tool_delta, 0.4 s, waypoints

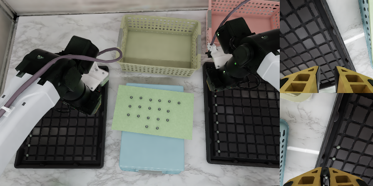R 233 580 219, -2 100 6, 97 0 25, 7. L -159 556 150, 0 100 1, 89 0 -45, 18. Camera 694, -1 95 32, 100 1 0

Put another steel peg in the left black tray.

R512525529498504516496 L519560497500499508501
